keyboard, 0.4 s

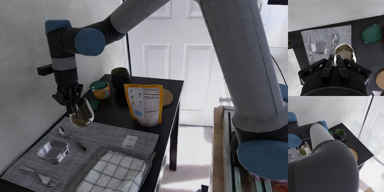R -290 407 578, -6 99 -14, 40 16 90, 8. Camera 536, -3 54 84, 100 6 0

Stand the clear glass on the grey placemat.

> f11 x8
